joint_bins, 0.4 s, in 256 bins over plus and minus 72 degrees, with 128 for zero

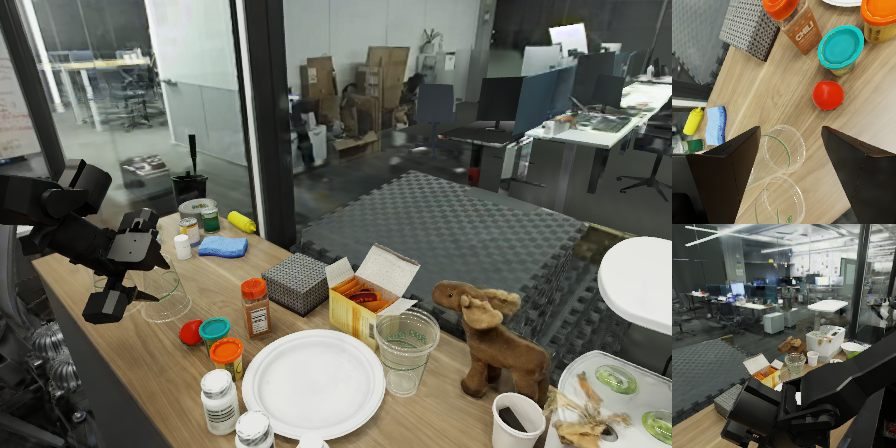R joints 38 120 82 -21 22 90, 435 255 121, 61 0 -79, -68 -52 -52, 56. Camera 223 -361 510, 65 61 -44, 68 -73 -1

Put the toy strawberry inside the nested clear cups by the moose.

125 135 144 102 130 86 166
